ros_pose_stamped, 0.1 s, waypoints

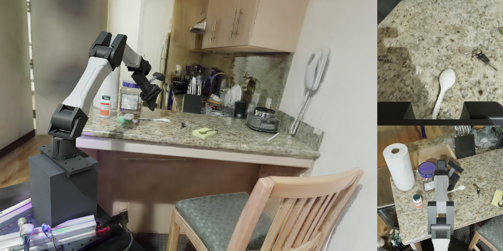R 522 174 65, 62 -25 -74, -37 -93 1, 20. Camera -302 -637 351, 79 54 -29, 60 -79 15
pose: {position: {x: 0.5218, y: 0.1740, z: 0.0647}, orientation: {x: 0.917, y: -0.173, z: 0.352, w: 0.072}}
gripper: {position: 0.0200}

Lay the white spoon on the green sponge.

pose: {position: {x: 0.5200, y: 0.1699, z: 0.0659}, orientation: {x: 0.913, y: -0.182, z: 0.355, w: 0.080}}
gripper: {position: 0.0211}
